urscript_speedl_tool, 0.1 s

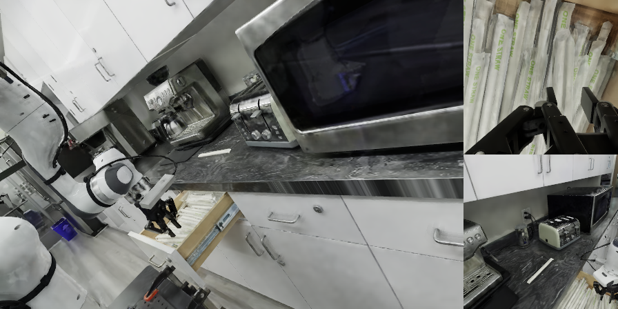R -486 403 794, 4 100 2, -52 4 -85, 33. Camera 333, -20 32 93, 85 53 0

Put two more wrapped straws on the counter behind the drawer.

speedl(in_tool([0.000, 0.000, 0.000, 0.00, 0.00, 0.00]), a=5)
rq_move(160)
